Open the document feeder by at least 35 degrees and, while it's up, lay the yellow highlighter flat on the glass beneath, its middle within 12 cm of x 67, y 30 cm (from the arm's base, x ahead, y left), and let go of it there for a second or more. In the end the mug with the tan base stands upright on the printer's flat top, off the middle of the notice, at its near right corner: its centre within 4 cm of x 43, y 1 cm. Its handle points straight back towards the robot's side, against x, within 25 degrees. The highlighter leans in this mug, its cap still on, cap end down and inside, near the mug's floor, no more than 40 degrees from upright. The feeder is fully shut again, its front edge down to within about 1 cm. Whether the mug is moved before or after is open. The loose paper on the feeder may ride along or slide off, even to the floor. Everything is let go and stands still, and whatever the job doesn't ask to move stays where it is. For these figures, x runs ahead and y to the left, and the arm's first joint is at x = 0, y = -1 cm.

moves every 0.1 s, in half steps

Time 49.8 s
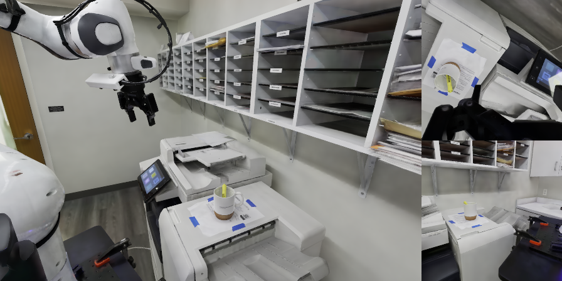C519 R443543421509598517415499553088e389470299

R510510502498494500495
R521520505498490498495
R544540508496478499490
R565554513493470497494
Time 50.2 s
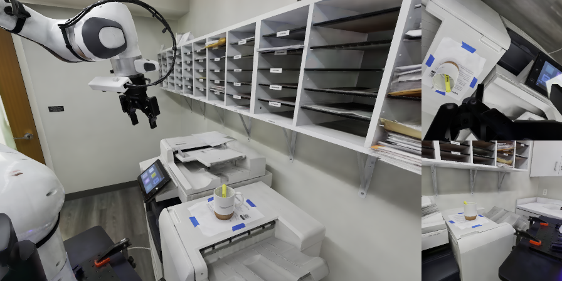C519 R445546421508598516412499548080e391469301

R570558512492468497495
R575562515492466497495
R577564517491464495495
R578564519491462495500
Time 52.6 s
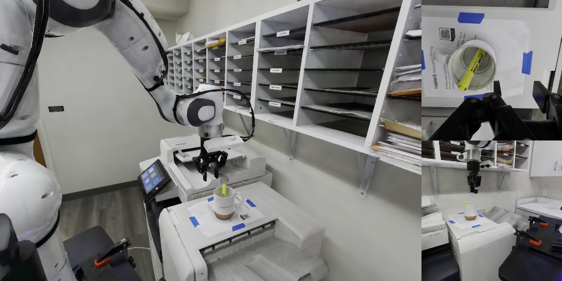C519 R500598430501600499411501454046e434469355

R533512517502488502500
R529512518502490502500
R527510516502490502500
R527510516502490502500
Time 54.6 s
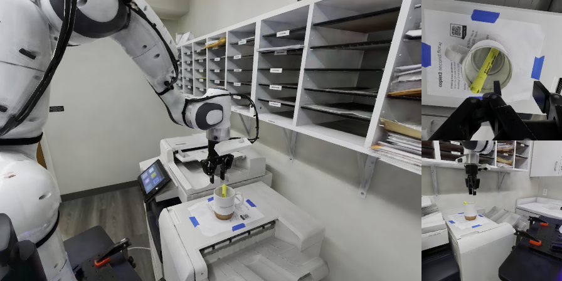C519 R506602433500600499415500447046e439472360

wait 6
R498512500
R498524500
R498554498
R498578498
R500582500
R502580502
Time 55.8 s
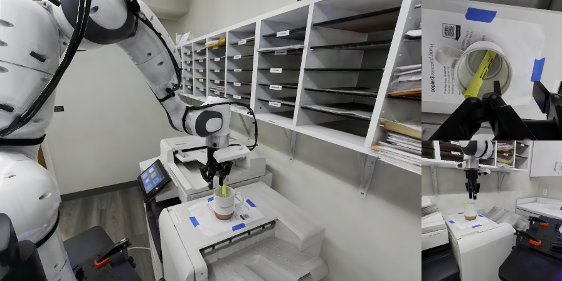C519 R505609432499600498415498447046e440474363

R504570501
R506558501
R506548501505500495500
R506536501506500497500
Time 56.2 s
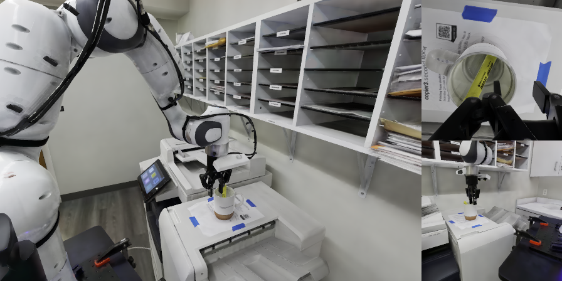C519 R505618433499600498415498447046e443477367

R506530501
R506528499
R506528499
R506530501
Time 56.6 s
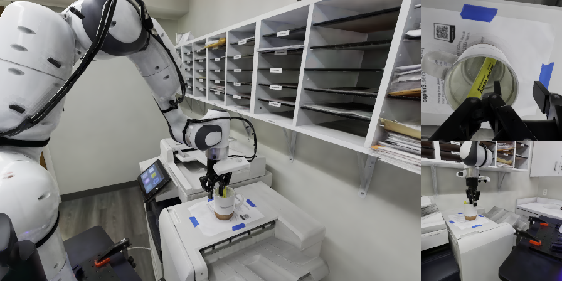C519 R505620432498600498415498448046e444479368

R506532501
R506526501
R506520501
R508514501
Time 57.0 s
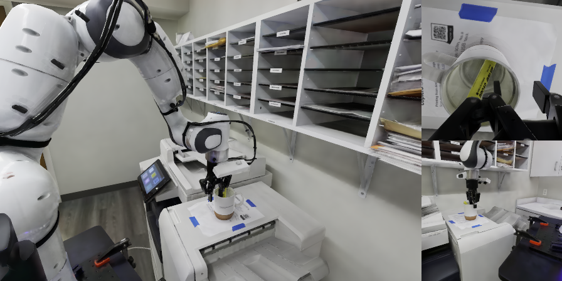C519 R504623432499600498415498448046e445480369

R508512503
R506510499
R502508498502498498460
R498504498500500498460
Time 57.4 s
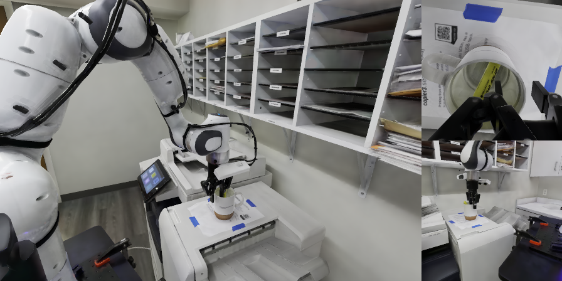C519 R506624433500600500415500447038e446480370

R496500499500500498460
R498498498500500500468
R498498498500500500478
R498496498500500500488
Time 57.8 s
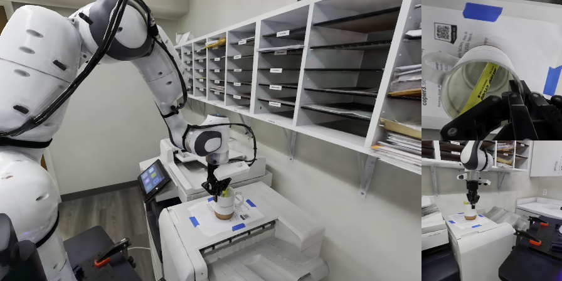C519 R505624433500600500415500447008e446480370

R498496498500500500493
R498498498498500500493
R498498498498500500493
hold
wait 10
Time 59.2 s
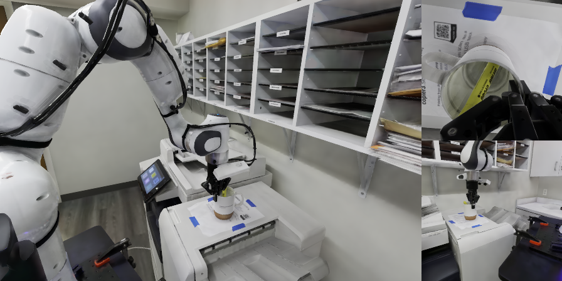C519 R505624433500600500415500447008e446480370

hold
R502498498
R504500497
R504500497
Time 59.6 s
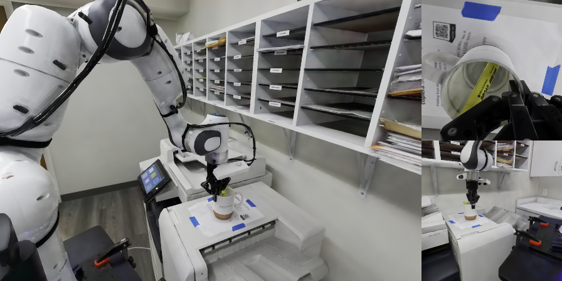C519 R505624433500600499415499447008e446480369

R504500497
R504500497
R504500497
R504500497
R504500499
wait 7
R502492502
R502482502
R502462502502502500493
R500440502502504500493
R494434503502520498493
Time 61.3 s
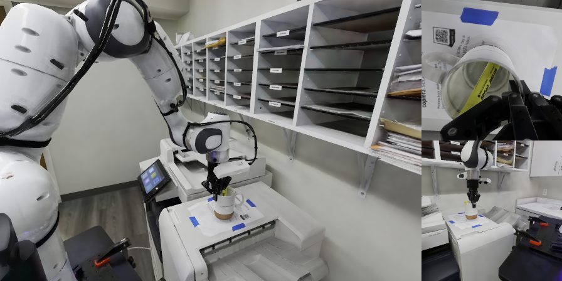C519 R506621431499600498414499449008e445479368

R490436501504536497493
R482452499504554497493
R473470492504566499493
R466482489502574500493
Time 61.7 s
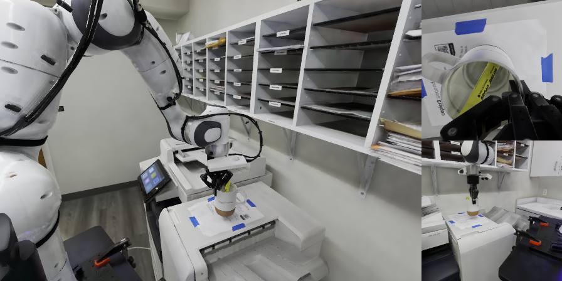C519 R505616430500600498403500475008e442476366

R464486489504578499493
R465486493504580499493
R467484495506580499493
R469484496508582499493
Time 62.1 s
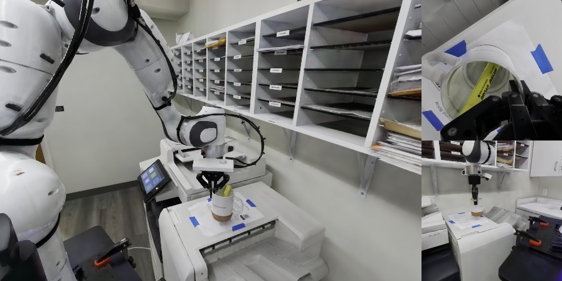C519 R501616427500600495401500515008e439475366

R469484498510582497493
R469486498510582497493
R467486499510582497493
R467486499510582499493
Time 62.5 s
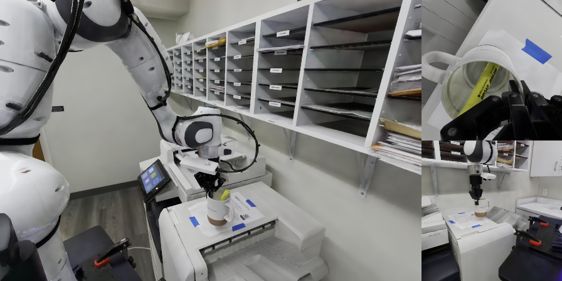C519 R498616425500600495416502555008e436473365

R469486498510582499493
R469486498510582497493
R469486498510582497493
R467486499510582497493
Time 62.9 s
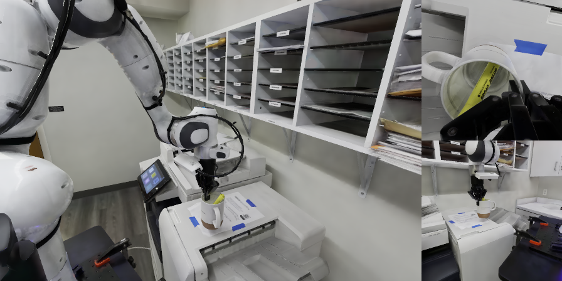C519 R495616423500600496446504584008e434472364

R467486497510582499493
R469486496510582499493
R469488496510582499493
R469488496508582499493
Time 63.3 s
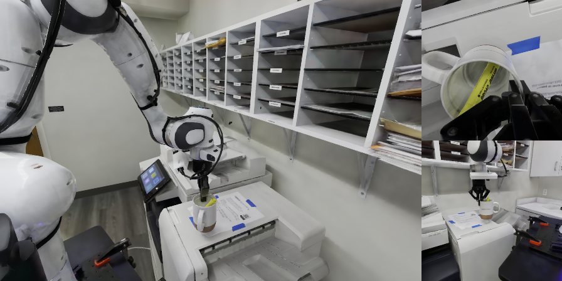C519 R492616421500600496485504599008e431471363

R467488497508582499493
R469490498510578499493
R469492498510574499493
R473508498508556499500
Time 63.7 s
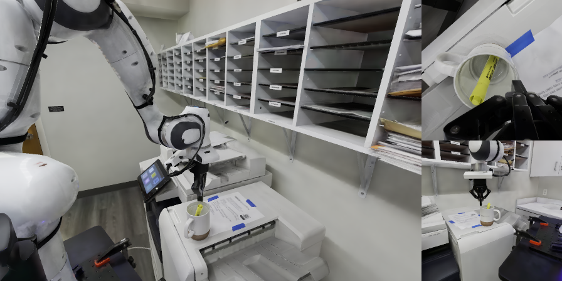C519 R490615420500600496521504598000e430470361

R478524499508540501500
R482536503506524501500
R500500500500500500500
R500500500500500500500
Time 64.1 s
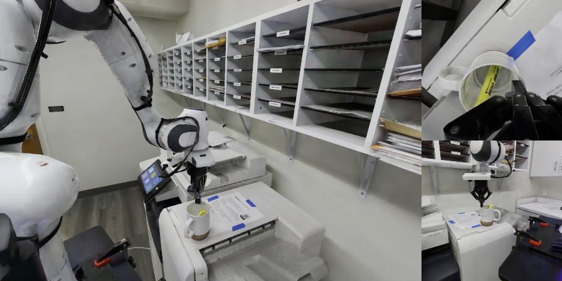C519 R488617419500600497535503594000e429470361

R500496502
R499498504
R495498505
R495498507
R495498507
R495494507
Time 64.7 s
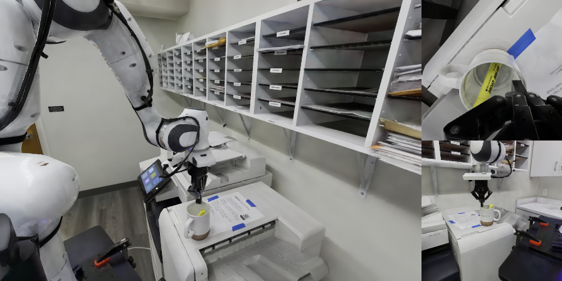C519 R488617419500600497535503594000e429470361

R495490505
R497482505502498502514
R497476505500494502513
R499476504502482502527
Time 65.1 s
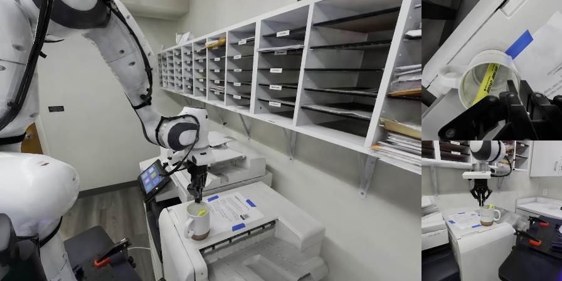C519 R488615420500600498534502594013e429469360

R499480506502472502517
R499486508502460502532
R499494510502452502523
R499504510502452502514
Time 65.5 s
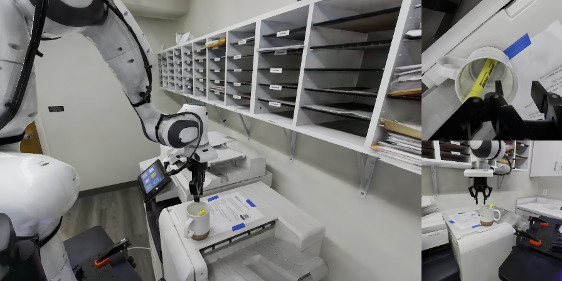C519 R488613421500600499521501598042e429468359

R501512510502456502500
R503526510502468502500
R505536507502480502500
R507544509504486501500
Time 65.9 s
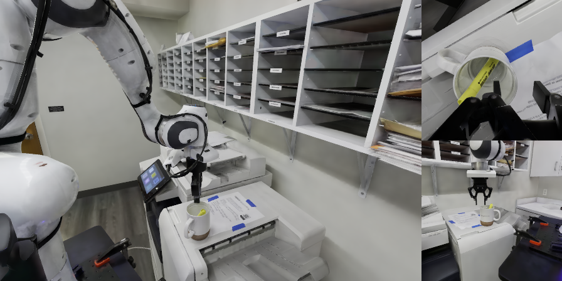C519 R487615421499600498504502600046e429469359

R508540511504490499500
R510538511504494499500
R508534511504496499500
R508534511
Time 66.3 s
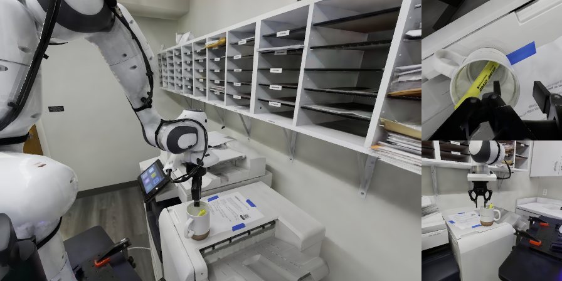C519 R487618421499600498503502600046e430470362

R510534511504496499500
R510532511
R510528511
R510526511504496499500
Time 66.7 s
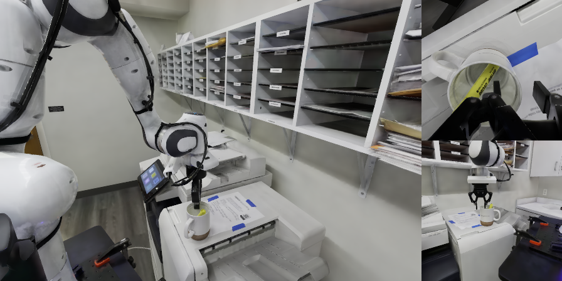C519 R487621421499600498503502600046e431471364

R510522513504496499500
R510518511504496499500
R510516511504496501500
R510514511504496501500
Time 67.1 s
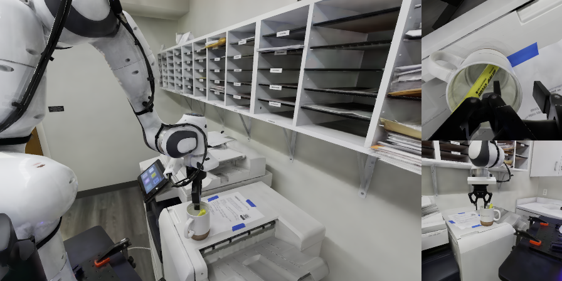C519 R487622421500600498502502600046e431472365

R510514511504496501460
R508514511504496499460
R507512509504496499460
R505510505502498500468
